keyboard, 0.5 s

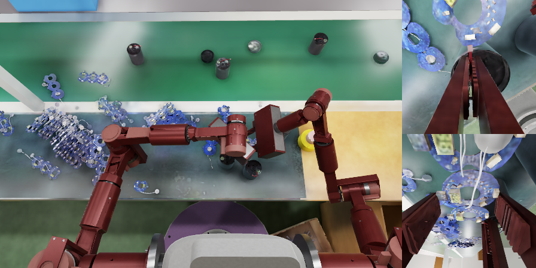R 152 1028 333, -51 86 -1, 3 0 -100, 52. L 82 1033 297, 0 100 0, 71 0 -70, 2. Camera 1126, -1 94 33, 100 2 0

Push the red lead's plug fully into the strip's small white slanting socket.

R> a4 f1 s4 x42 L> d2 w3 x2
